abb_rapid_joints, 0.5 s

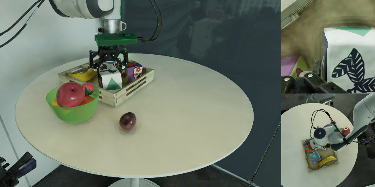R joints -1 31 7 -105 -5 134 -48, 641 58 62, -2 1 -100, -84 54 2, 87. Camera 147 -429 368, 72 49 -49, 57 -82 3
MoveAbsJ [-1.5,30.6,6.8,-105.1,-4.8,134.3,-47.9], vmax, fine, tool0;
g_MoveTo 86.6;

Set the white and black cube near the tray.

MoveAbsJ [-1.6,29.1,6.8,-106.5,-5.2,134.9,-48.1], vmax, fine, tool0;
g_MoveTo 29.1;
